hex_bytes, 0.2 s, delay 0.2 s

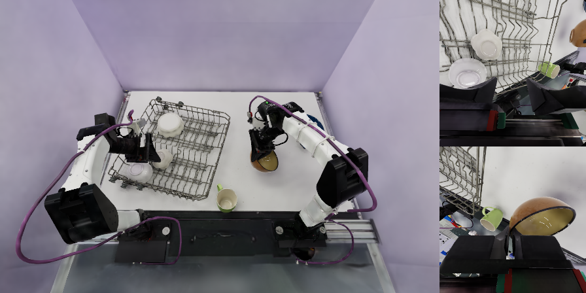R 138 701 364, -38 93 -3, 90 37 24, 7. L -270 697 356, 53 78 32, 85 -50 -19, 78. Camera 857, 0 86 51, 100 0 0

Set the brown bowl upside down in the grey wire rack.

8646B57F198A80F833FFF7EA92786B67889374317E
